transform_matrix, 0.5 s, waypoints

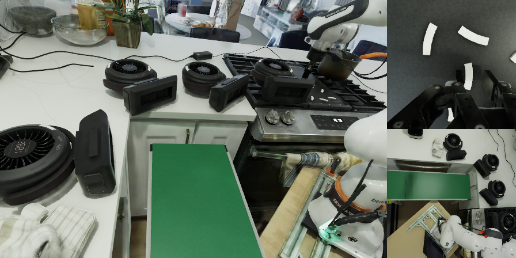R 368 -539 67, -1 0 -100, -17 99 0, 33. Camera 180 637 486, 44 -64 -63, -74 -66 15
matrix: -0.985 -0.171 -0.007 0.368 -0.171 0.985 -0.003 -0.539 0.008 -0.002 -1.000 0.067; gripper: 0.033

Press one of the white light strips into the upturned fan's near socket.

matrix: -0.985 -0.173 -0.004 0.372 -0.173 0.985 -0.001 -0.543 0.004 0.000 -1.000 0.054
